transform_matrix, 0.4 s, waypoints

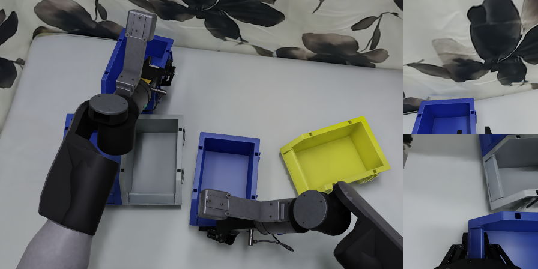R 292 55 37, 7 68 -73, 99 -11 -1, 22. L 610 158 113, 79 -19 -59, -26 -97 -3, 37. Camera 147 63 850, 38 0 -93, 1 -100 0
right matrix: 0.087 0.994 0.070 0.292 0.723 -0.111 0.682 0.055 0.685 -0.009 -0.728 0.037; gripper: 0.022
left matrix: 0.560 -0.259 0.787 0.610 -0.179 -0.965 -0.191 0.158 0.809 -0.034 -0.587 0.113; gripper: 0.037

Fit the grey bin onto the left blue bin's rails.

right matrix: -0.004 1.000 0.010 0.340 0.729 -0.003 0.685 0.058 0.685 0.010 -0.728 0.087; gripper: 0.000
left matrix: 0.560 -0.259 0.787 0.610 -0.178 -0.965 -0.191 0.158 0.809 -0.034 -0.587 0.113; gripper: 0.038
